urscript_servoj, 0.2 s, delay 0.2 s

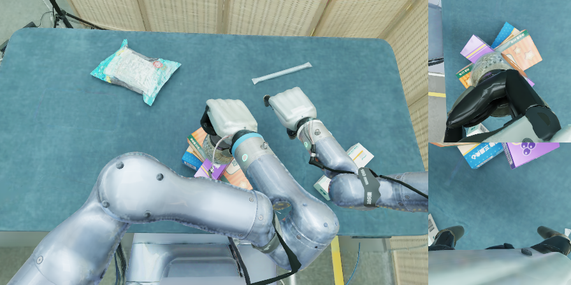R joints 63 -62 5 -110 -24 53 -51, 454 -196 158, 1 0 -100, 84 54 0, 96, tips -12 75 130, -25 160 133, -25 77 86, -40 78 73, -56 70 69. L joints -127 -98 -43 -70 -56 109 79, 370 -44 258, 0 0 -100, 99 11 0, 64, tips 10 82 125, 26 137 143, 32 71 98, 44 75 81, 57 70 67. Camera 145 -2 822, 35 -3 -94, 1 -100 4
servoj([1.1050, -1.0872, 0.0802, -1.9255, -0.4272, 0.9213, -0.8910]) # right
rq_move(20) # right
set_thumb([-0.012, 0.075, 0.130]) # right
set_index([-0.025, 0.160, 0.133]) # right
set_middle([-0.025, 0.077, 0.086]) # right
set_ring([-0.040, 0.078, 0.073]) # right
set_little([-0.056, 0.070, 0.069]) # right
servoj([-2.2212, -1.7054, -0.7586, -1.2152, -0.9804, 1.8954, 1.3849]) # left
rq_move(95) # left
set_thumb([0.010, 0.082, 0.125]) # left
set_index([0.026, 0.137, 0.143]) # left
set_middle([0.032, 0.071, 0.098]) # left
set_ring([0.044, 0.075, 0.081]) # left
set_little([0.057, 0.070, 0.067]) # left

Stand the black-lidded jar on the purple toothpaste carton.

servoj([1.1016, -1.1130, 0.0768, -1.9058, -0.4111, 0.9304, -0.8891]) # right
rq_move(4) # right
set_thumb([-0.012, 0.076, 0.130]) # right
servoj([-2.2464, -1.7376, -0.7541, -1.1653, -0.9741, 1.8840, 1.3894]) # left
rq_move(209) # left
set_thumb([0.010, 0.081, 0.125]) # left
